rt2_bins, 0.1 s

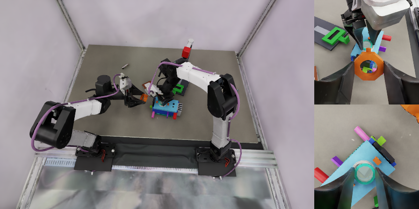R 256 -18 99, -35 47 -81, 81 59 -1, 35. L 241 80 159, 14 -99 -10, -99 -14 4, 49. Camera -192 -1 869, 49 1 -87, 4 -100 2

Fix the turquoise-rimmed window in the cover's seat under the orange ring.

0 128 126 126 128 128 128 191 128 128 128 128 128 128 155
